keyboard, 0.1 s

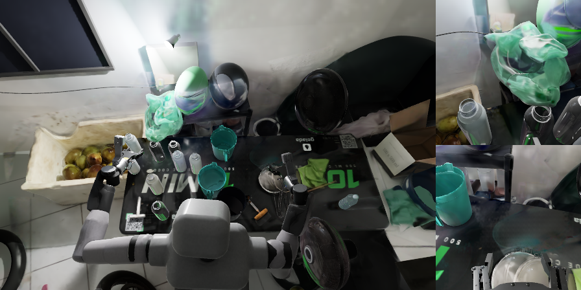R 318 1205 548, -17 58 79, 98 -1 22, 70. L -448 1220 642, 14 58 80, 99 0 -17, 69. Camera 1448, 0 87 48, 100 0 0

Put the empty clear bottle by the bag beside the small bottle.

L> d19 w4
